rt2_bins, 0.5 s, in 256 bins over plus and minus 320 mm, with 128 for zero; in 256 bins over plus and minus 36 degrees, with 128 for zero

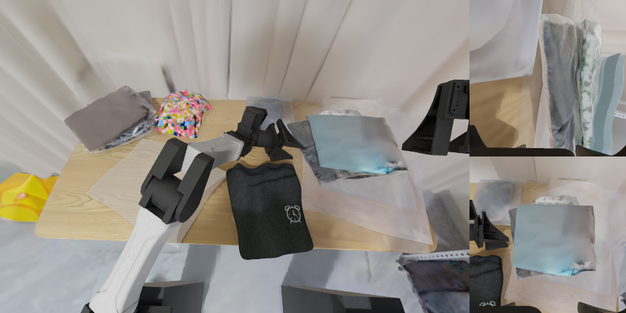R 303 -290 302, 65 1 -76, 0 -100 0, 73. L 461 -143 46, 16 -93 -32, 7 -31 95, 59. Camera 98 46 571, 54 2 -84, 4 -100 0

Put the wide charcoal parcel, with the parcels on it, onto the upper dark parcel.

0 128 128 128 128 128 128 2 129 122 126 129 132 130 47
